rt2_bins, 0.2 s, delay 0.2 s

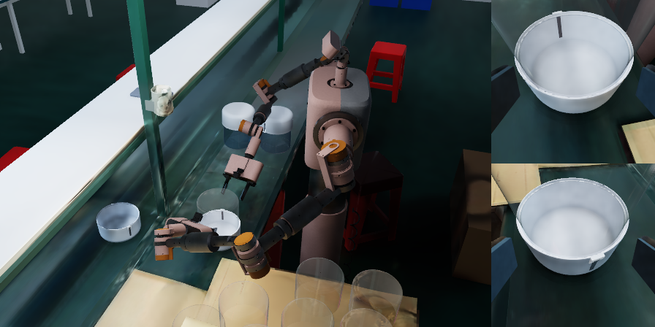R 380 85 147, 27 77 -57, 94 -33 0, 78. L 452 294 144, -27 -77 -58, -94 33 0, 78. Camera 108 1615 1360, 12 -82 -56, -99 -14 0

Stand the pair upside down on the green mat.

0 128 128 119 125 129 128 0 128 128 119 128 128 128 0
